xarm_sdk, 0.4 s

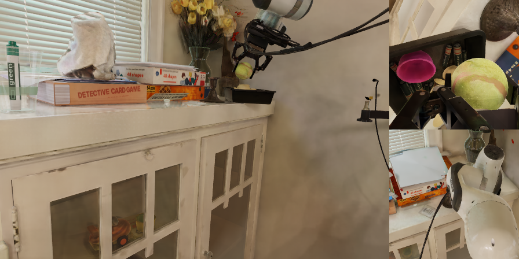R 639 -486 109, 40 -17 -90, 87 38 31, 64. Camera 390 487 80, 40 -90 -19, -91 -41 6
arm.set_servo_cartesian([639.4, -486.0, 108.8, 160.9, 17.4, 107.4])
arm.set_gripper_position(612)

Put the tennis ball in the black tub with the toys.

arm.set_servo_cartesian([650.0, -492.8, 61.2, 155.1, 19.1, 106.2])
arm.set_gripper_position(222)
